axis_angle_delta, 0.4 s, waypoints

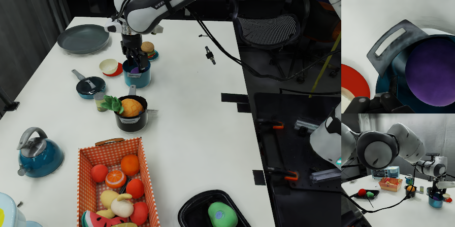R 689 -283 64, 0 0 -100, -72 69 0, 70. Camera 481 507 668, 6 -68 -74, -100 -9 0

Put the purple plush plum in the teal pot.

position: -0.7 0.9 6.2; rotation: -0.04 0.16 0.99 1.4; gripper: 7.1
